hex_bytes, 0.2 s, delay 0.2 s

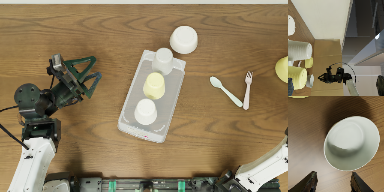R 592 755 263, 22 97 -5, 92 -23 -32, 37. L -131 610 287, 74 1 67, 0 -100 2, 92. Camera 889, 1 95 32, 100 -1 0

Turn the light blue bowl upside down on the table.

7FF80A84780780E8109CF800800800800800800000
